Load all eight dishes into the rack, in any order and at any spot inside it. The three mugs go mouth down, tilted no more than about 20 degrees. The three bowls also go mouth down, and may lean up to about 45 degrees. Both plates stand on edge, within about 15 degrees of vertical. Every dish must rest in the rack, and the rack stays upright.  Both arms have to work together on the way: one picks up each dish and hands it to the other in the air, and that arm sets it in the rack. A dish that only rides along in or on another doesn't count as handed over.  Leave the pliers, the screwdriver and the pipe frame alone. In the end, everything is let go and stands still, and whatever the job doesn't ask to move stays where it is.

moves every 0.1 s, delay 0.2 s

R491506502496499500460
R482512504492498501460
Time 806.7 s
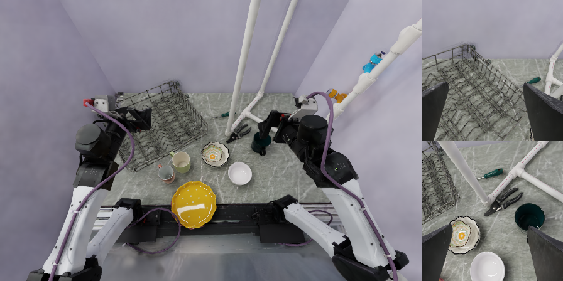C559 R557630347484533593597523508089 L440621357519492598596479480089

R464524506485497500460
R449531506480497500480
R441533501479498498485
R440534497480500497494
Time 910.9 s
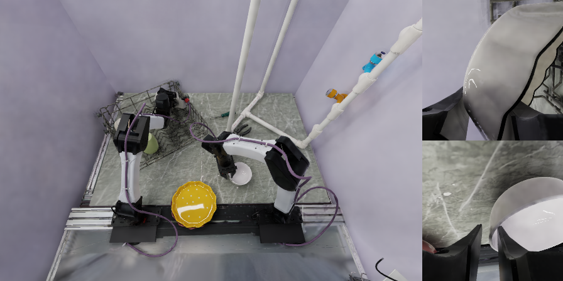C559 R526707326519598502597481516005 L437684445499514599501599486053

L499507499496500501500
L499508499496500501500
L499507499496500501500
R499496500 L500511496494500501500
R499492501 L500513493492500500500
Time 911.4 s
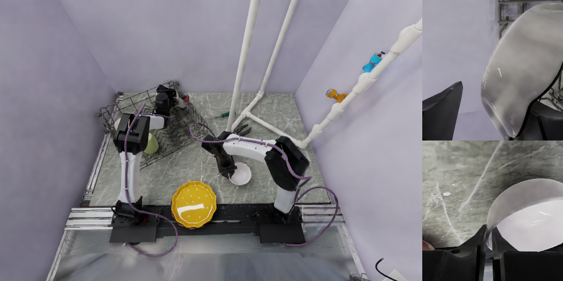C559 R526707326519598502597481516005 L437683445499513599501599487056

R498483501500500503496 L500518486489500500500
R496473501500500505496 L500520480486500500500
R494464502500499510496 L501518475485500499500
R491455503501498514496 L501511474486500498500
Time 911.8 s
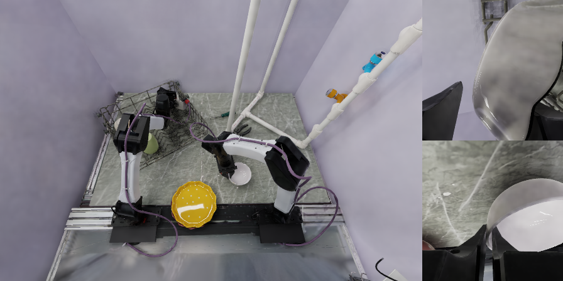C559 R526707325518598501597482516005 L437691442498523597500597477056

R489450505502497520496 L501503472489499497500
R488449505502495524496 L501501469491499497500
R487451505503493527496 L503499465494499497500
R485452505504492529496 L504497461497499497500
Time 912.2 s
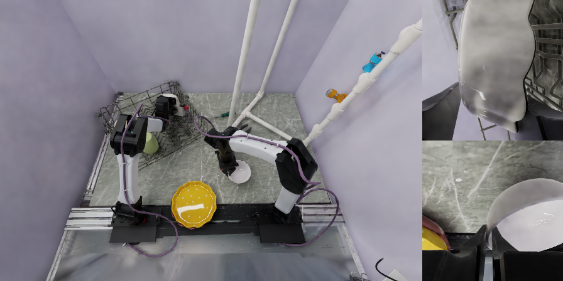C559 R524699326506600501599494516005 L436696435498536593499593464056

R484452504506490530496 L510489460499502496519
R484453503508488531496 L515480461501504494519
R484454503510487531496 L525465462503510489515
R484453504511487532496 L534458461503515485500
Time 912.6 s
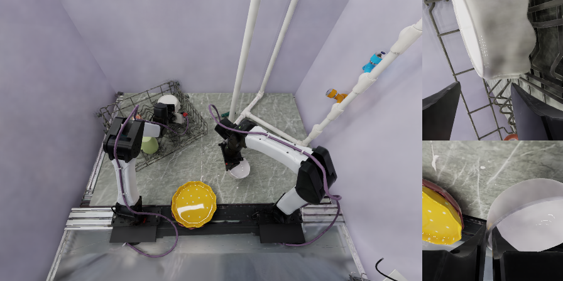C559 R522685328479598505596520521005 L436698421499543590499590457073

R481452506512488532496 L545455455500522481500
R478452508513489533496 L553457448496526478500
R475452509514490534496 L556466438492530477500
R472452511514491535496 L557476430488532477500
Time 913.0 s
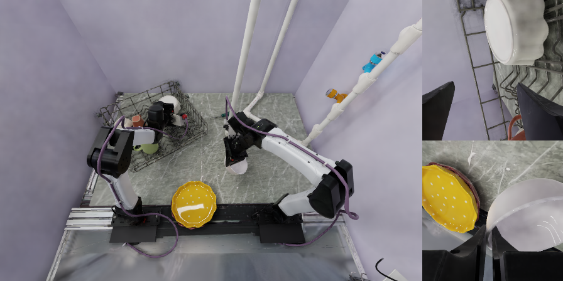C559 R520676329458590509588539529005 L442683411515537592504592462075

R470449513513491536496 L556486425485532478500
R468446515513492537496 L557492423483533478500
R469443514513491538496 L559492424484533478500
R472439511513490538496 L561491426484533477500
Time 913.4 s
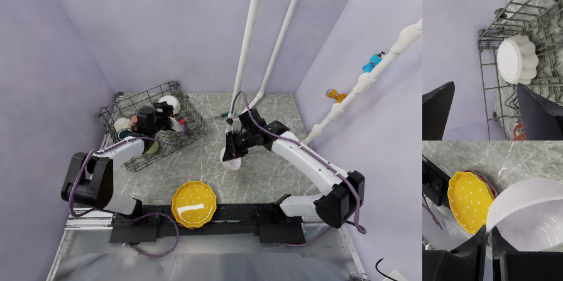C559 R516668332436576513574557535005 L456667393546531583512591459075

R476434507514488538496 L561487428484532476500
R480430504515487538496 L561483429484533476500
R487430498517485537496 L557481427483533478500
R492431493518483536496 L552479425483534479500
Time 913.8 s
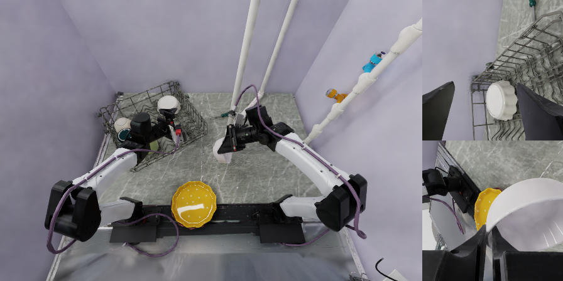C559 R511659336417555514555573541005 L472657373574522564517586451075

R497435489518482532496 L544481424483533482500
R500439486518482528496 L537484424483533485500
R501448485517484522496 L528490438485527490500
R502457484516486517496 L520496451487522493500
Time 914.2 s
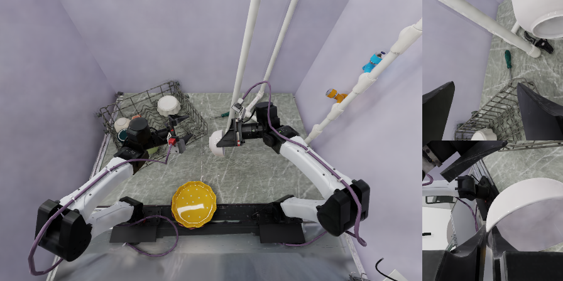C559 R510648337405530510531581550005 L486646353593508536516578440075

R501465486513489513496 L513505470488514497500
R501472488511492510496 L508511483489509499500
R501476490509494508496 L505514491491505501500
R501479492509495506496 L504514494492504501500
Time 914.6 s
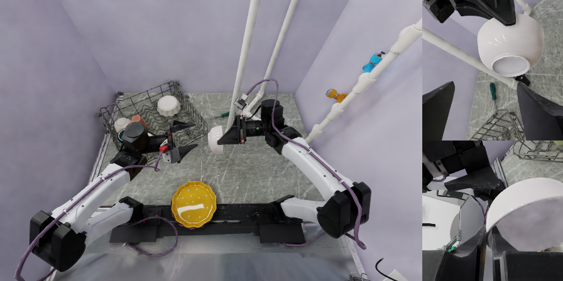C559 R510641335402517503516580558005 L491640339599501517510574433075

R501479492509495506496 L504514495493503502500
R501479493509496506496 L504514496493502502500
R501480494508496505496 L503513497493502502500
R500485496507497504496 L502512498494501502500
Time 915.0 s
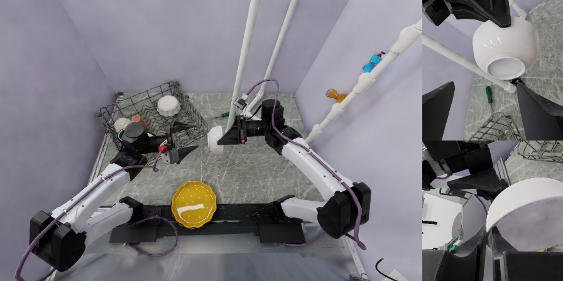C559 R510640334401515501513579559005 L492640338599501515509573432075

R500491499504499502496 L501510500495500501500
R499495502 L500506500
R499497503 L500503500
R499498503
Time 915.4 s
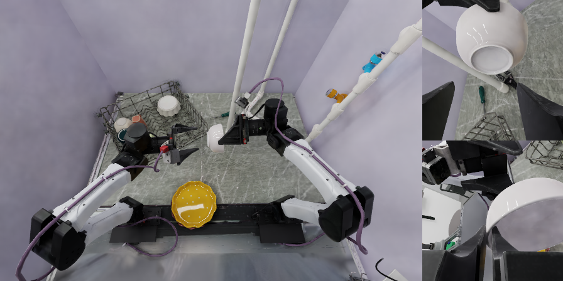C559 R510636333401512499508576564005 L492643337599503513508569428075

R499498502
R499499502
R499500502
R500501502
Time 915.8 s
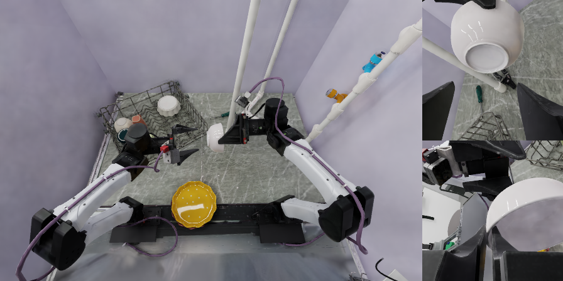C559 R510636333401511499508576565005 L492644337599503513507568427075

R500501502
R500501502
R500502502
R500502501
R500502501
hold
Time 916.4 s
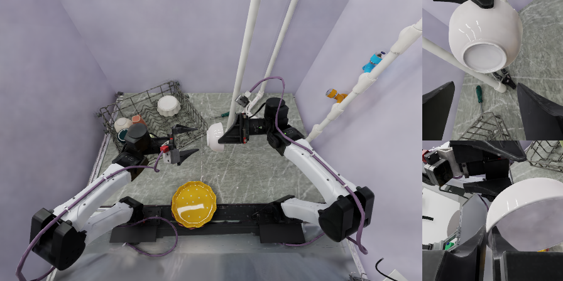C559 R510635333401511500509576565005 L492644337599503513507568427075

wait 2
L505498501501501500500
L509497501501502499500
L517496502502503498500
L522492504503503497500
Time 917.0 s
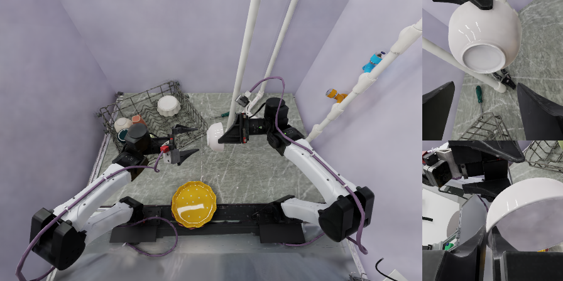C559 R510635333401512500509576565005 L493645337599504512506568427075

L523488505503502497500
L521485506504500497500
L515480507505499496500
L511478507506498496500
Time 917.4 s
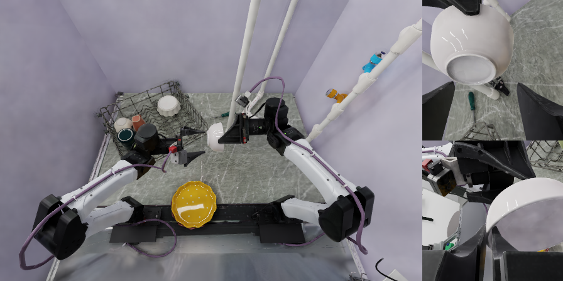C559 R510636333401512500509576564005 L500648336600505508503566425075

L506479506505499496500
R499500498 L505478505505500496500
R499500498 L504478503505500496500
L504478503505500496500
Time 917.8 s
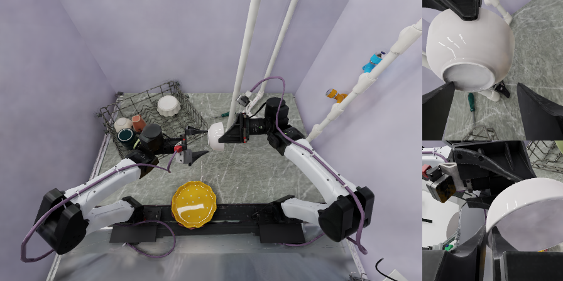C559 R510636334401512502510576564005 L502648337599505510504566425075

L503478502505501496500
R499500498 L503479502505501496500
R499500498 L503481501505501497500
L502487500504501498500
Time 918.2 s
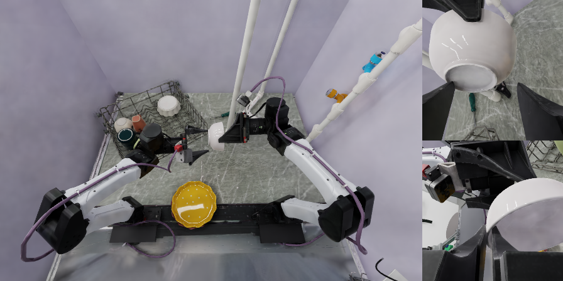C559 R510636334401512502510576564006 L502646338599504511506567426075

L501496499
L499503499
L499505499
L499505499
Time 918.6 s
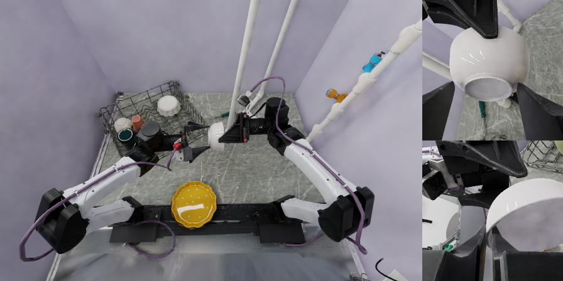C559 R510636334401512502510576564005 L503641338599500510507570429075

L499505500
L499505500
L499505500
L499505500
L499504500
L499504500
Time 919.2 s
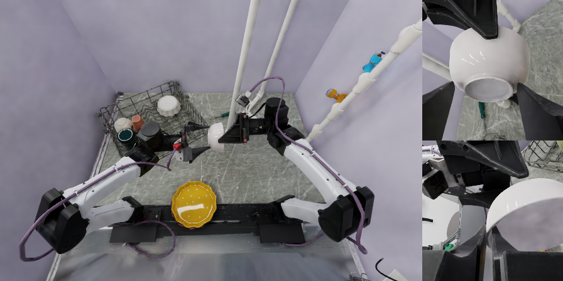C559 R510636334401512501510576564005 L503642338600500510507570429075

L499503501
L499502501
hold
hold
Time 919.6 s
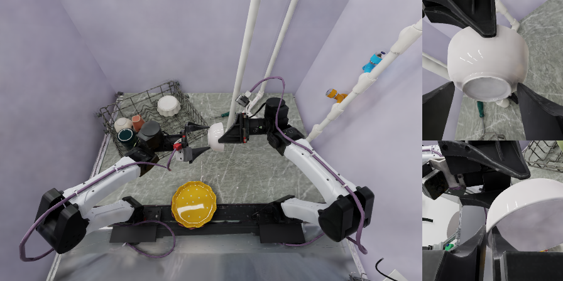C559 R510636334401512501510576564005 L503642338600501510506569428075

L500501500500500500460
L500501500500500500460
L500501500500500500460
L500499501501499499460
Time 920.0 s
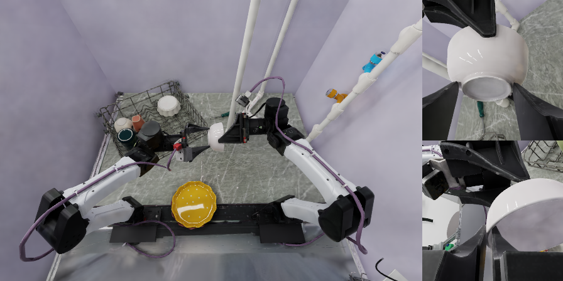C559 R510635334401512501509576565005 L503643338600502509505569428059

L500499501501499499460
L500499501501499499460
L500499502
hold
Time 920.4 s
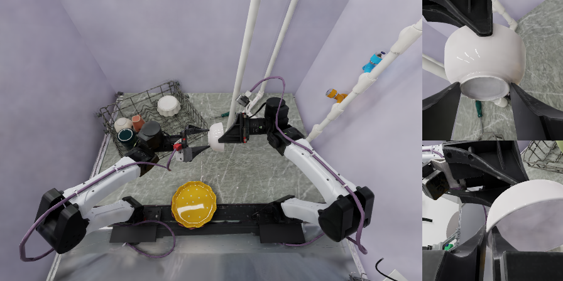C559 R510635334401512501509576565005 L503643338600502509505569428059

hold
hold
hold
hold
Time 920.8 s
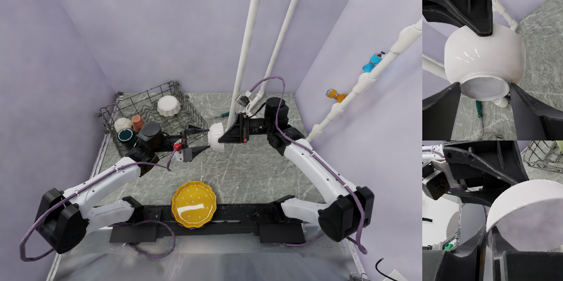C559 R510635334401512501509576565005 L503643338600502509505569428059

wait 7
R500501500500500500524
R500501500500500500524
R500501500500500500521
L500497497
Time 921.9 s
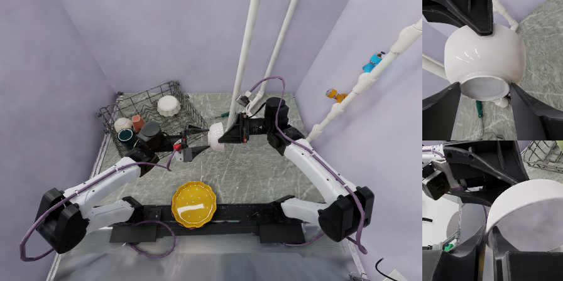C559 R510635334401512501509576565017 L503643338599501510506569428059

L500496496
L500496496
L500496496
R508501501 L500496496
R515500501 L500496496
R526500501500500499500 L499497499501501501490
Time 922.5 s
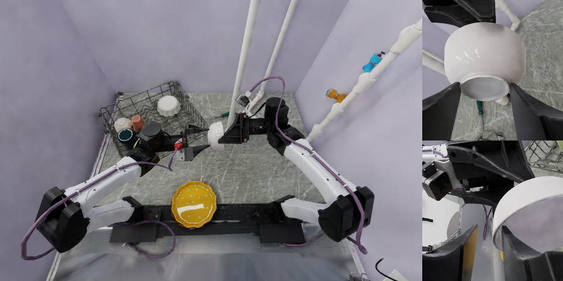C559 R510635334401512501509576564028 L503644339599502512507569428059

R534500501 L498497503500499502490
R531502498498501497500 L491499515499493508490
R523503493498500496500 L485501527498487514490
R510516486495500490500 L476500535499482521490
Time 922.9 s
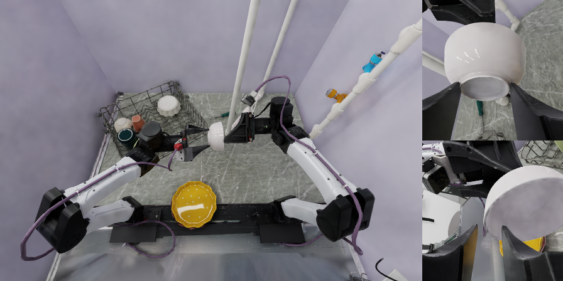C559 R518636336401513502511577563028 L503644339599503511506568427059

R503527483492501486500 L467503541499478526490
R496546478488503477492 L463516545497478532490
R492561474487504469492 L462529546494479536490
R493572471486504463494 L464543554492482540490
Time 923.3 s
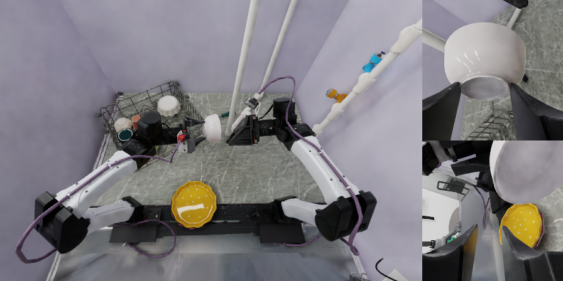C559 R519640333402519501516579560027 L498640347596516525506571430059

R498579470486504459500 L464552558491484543490
R501585472484505456500 L463555559491488544490
R502588473483505455500 L461555557492492545490
R502588473483507454500 L457554550491497546490
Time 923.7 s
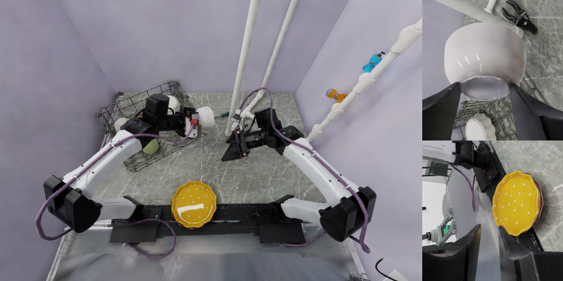C559 R513658321414550494541576551021 L490651367576552539493566426059

R503585474485508455500 L454553545490500546490
R506576476489509458500 L449554537488504546490
R509567479493509461500 L446556529485507546490
R512548486497509470500 L444554519483509544490
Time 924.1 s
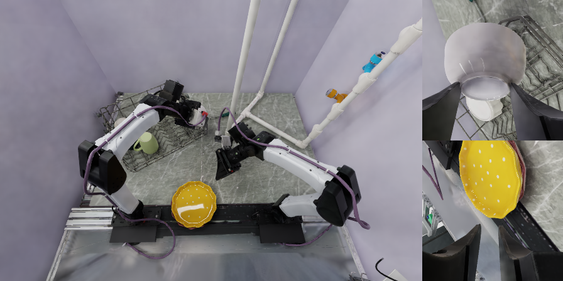C559 R510682311440578483567561541021 L482666385549579536471554421059

R513533493500508478500 L444551512481511543490
R514519499501507486500 L451539502482511535490
R513513501501505490500 L458528495484510528490
R512511500500504492500 L468515488488507519490
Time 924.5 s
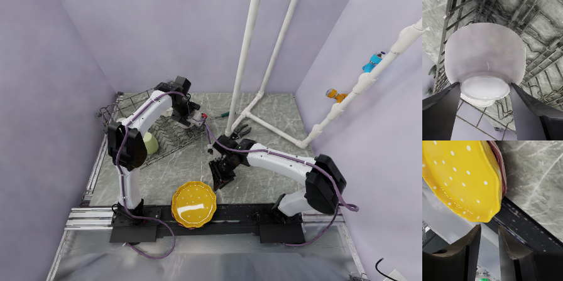C559 R510691308455588483580548537021 L472681394522594525451533419059

R511510499499503493500 L476505486491504513490
R511509498499502493500 L482501488493502509490
R511509498499502494500 L485500490494501507490
R510508498499501494500 L487500491494501506490
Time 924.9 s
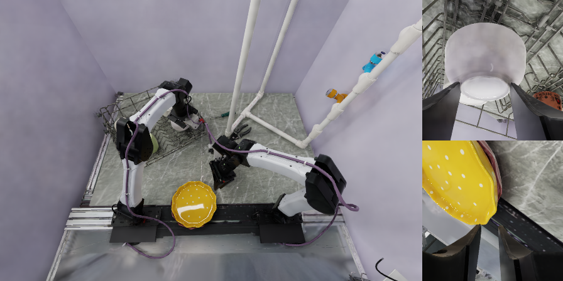C559 R510692308457589485582545535021 L466686395509598517442519421059

R508506497499501495500 L487501490494500506490
R505503498499500497500 L488503490494500505490
R503501499 L489505490494500504490
L493505492495500503490
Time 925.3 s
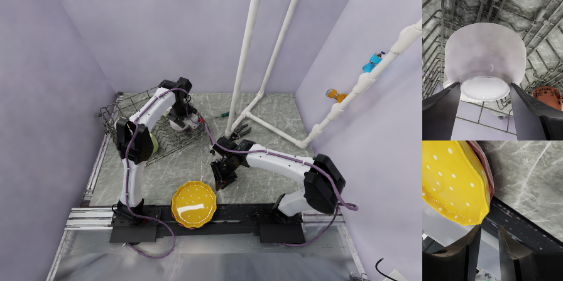C559 R512694308461591485584541534021 L464685394507598516441517421059

L496503495497500502490
L500501497
hold
L502498500
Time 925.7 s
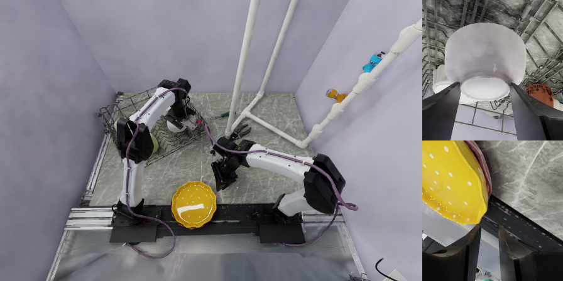C559 R513694308462591484585541534021 L462686392503599512440511421059

L502498500
L502498500
L502498500
L502499501
L502499501
L501499501
hold
R495504499 L501503501499499500490
R492509498498500502500 L503508500497499501490
R486516496498500502500 L505517499494499502490
R480521495497500504500 L506526497491499503490
R477521495498500504500 L505531494489499503490
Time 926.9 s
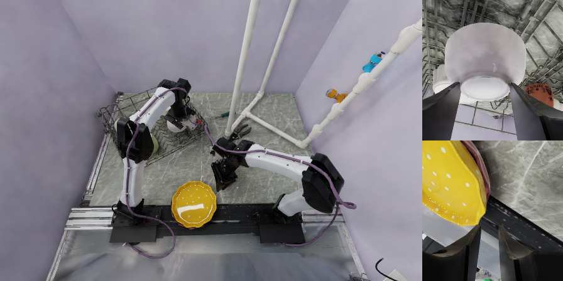C559 R513696307463591483585540534021 L462686393503599512440511421059

R477519496499501505500 L505529491489499503490
R480512498501502505500 L506520491491499502490
R483507499501502505500 L506512492493499501490
R486503501501502504500 L506507492495499501490
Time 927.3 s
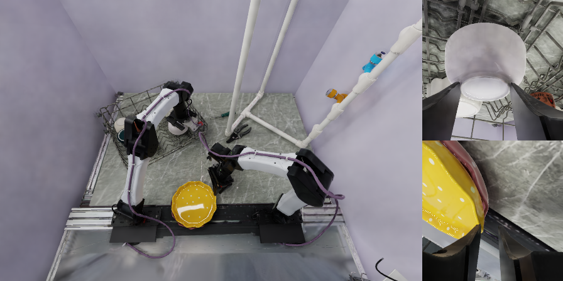C559 R509705305464591480585541534021 L463695394500600504440503420059

R490501502501502503500 L504506491495499501490
R492499501500502503500 L503507491495499501490
R493498501500501503500 L503507491496499500490
R494498500 L503507492496498500490
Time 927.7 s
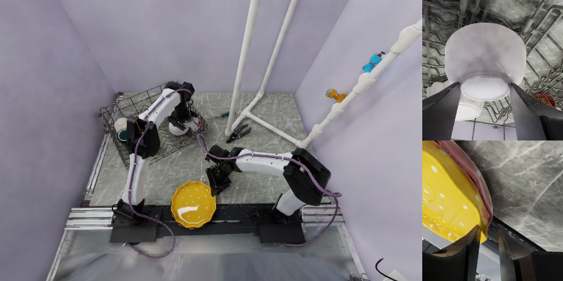C559 R507706305462591481584542534021 L463695394500600503440503420059

R494498500 L503507492496498500490
R495498500 L503507492496499500490
R496498499 L503506494496499500490
R498499499 L502504496
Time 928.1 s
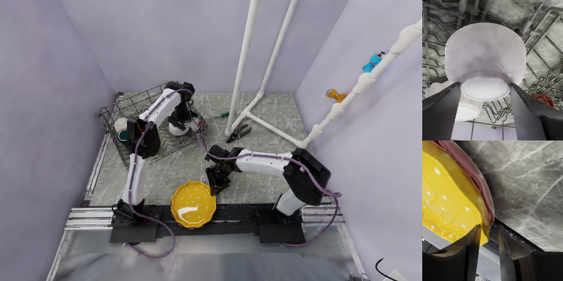C559 R507706306461590482584543534021 L463695393500600503441502420059

R499499499 L501502497
hold
L500496502
L500496502
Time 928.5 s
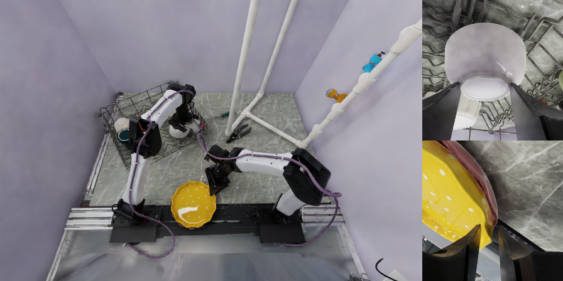C559 R506705305460590481583544533021 L464698391499600498441498419059

L500496502
L500497502
L500497501
L500497501
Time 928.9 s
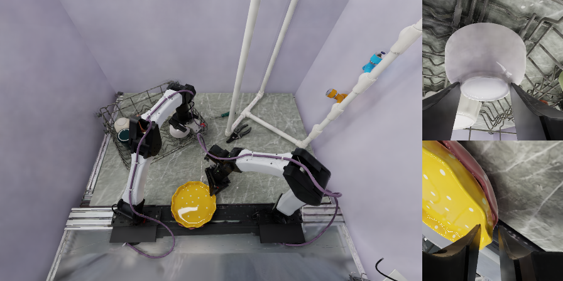C559 R506705305460590481583544533021 L464697391500600499441499419059

L499498501
hold
L499498500
R500500500500500499480 L499498500501501500514
R500500500500500500480 L499498500501501500513
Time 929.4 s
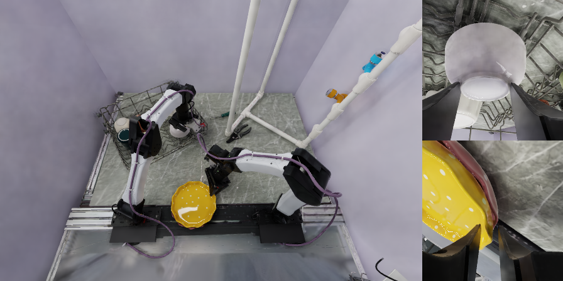C559 R506705305460590481583544533021 L464697392500600499441499419059

R500500500500500500488 L499499500501501500513
R500500501500501500494
R500500501500501499494
R500500501500501499494
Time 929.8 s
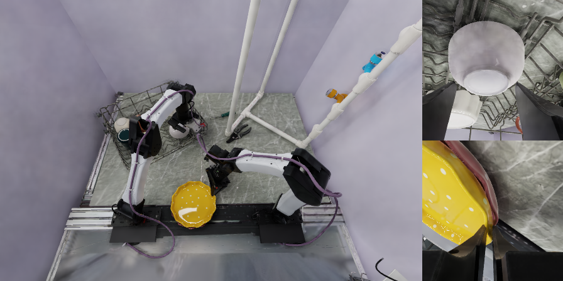C559 R506705305460590481583544534007 L464697392500600499441499419071

hold
R500497501 L499495495499496499500
R500493502 L500489490499491498500
R500485505501501500494 L500478476497480496500
